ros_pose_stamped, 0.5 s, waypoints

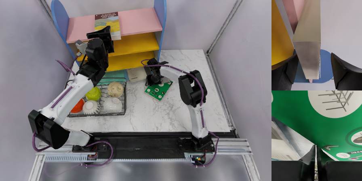R 418 -45 20, 18 12 -98, -97 -17 -20, 2. L 451 160 428, 99 14 -3, 3 -1 100, 65. Camera -109 14 859, 50 3 -87, 0 -100 -3
right_pose: {position: {x: 0.4184, y: -0.0454, z: 0.0202}, orientation: {x: -0.763, y: 0.637, z: -0.031, w: 0.104}}
right_gripper: {position: 0.0021}
left_pose: {position: {x: 0.4506, y: 0.1602, z: 0.4275}, orientation: {x: 0.472, y: 0.538, z: 0.529, w: 0.456}}
left_gripper: {position: 0.0652}

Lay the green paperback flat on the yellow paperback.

right_pose: {position: {x: 0.3793, y: -0.1014, z: 0.0262}, orientation: {x: -0.765, y: 0.633, z: -0.046, w: 0.114}}
right_gripper: {position: 0.0020}
left_gripper: {position: 0.0650}
